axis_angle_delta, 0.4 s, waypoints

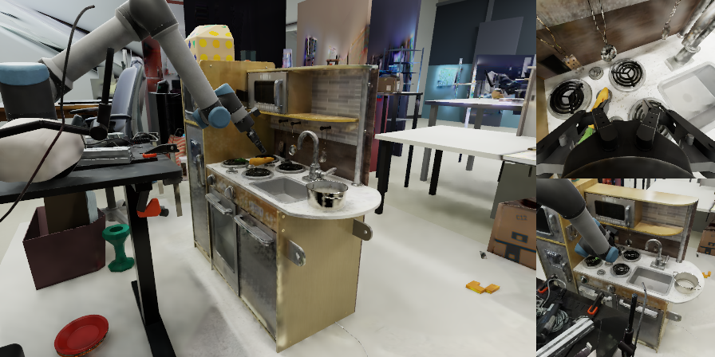R 762 43 163, 52 -19 -83, -35 -94 -1, 66. Camera 150 -1117 437, 46 84 -30, 87 -48 0

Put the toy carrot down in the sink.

position: -0.5 8.8 -2.7; rotation: -0.30 -0.70 0.65 8.7; gripper: 6.6
